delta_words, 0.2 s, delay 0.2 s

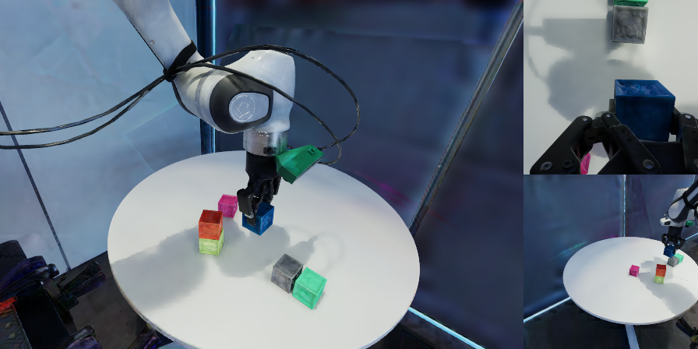R 24 351 449, 1 100 -1, -57 0 -82, 54. Camera 509, 4 47 88, 100 -9 0

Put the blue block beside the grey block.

R right 22 down 79 near 7 cw 2 tipleft 1 close 41
